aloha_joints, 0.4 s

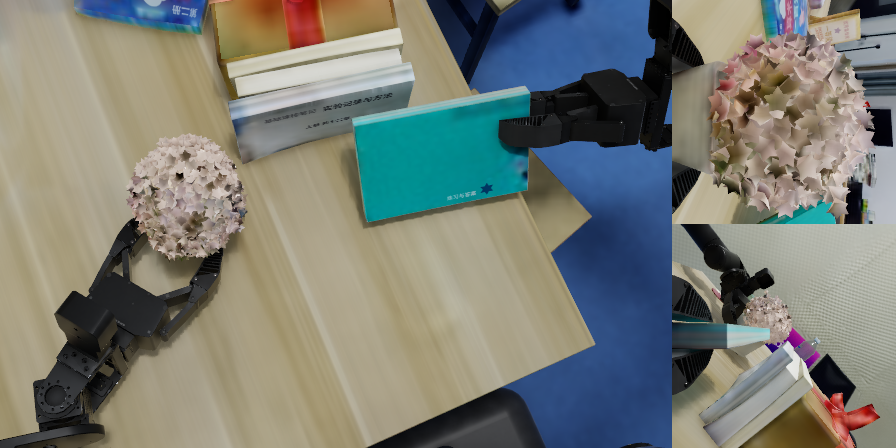R joints 104 -116 -48 -85 -111 -26 71, 397 -221 101, 22 97 3, 76 -15 -63, 20. L joints 13 28 -2 -108 15 9 -43, 434 148 46, 59 -76 -27, -79 -61 0, 68. Camera 216 58 901, 18 -7 -98, -38 -93 0
[0.229, 0.486, -0.030, -1.891, 0.255, 0.160, -0.743, 0.73, 1.818, -2.023, -0.831, -1.483, -1.935, -0.458, 1.238, 0.21]

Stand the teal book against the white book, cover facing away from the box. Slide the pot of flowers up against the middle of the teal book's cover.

[0.356, 0.444, -0.046, -2.030, 0.210, 0.183, -0.637, 0.62, 1.892, -2.106, -0.874, -1.418, -1.766, -0.849, 1.122, 0.00]
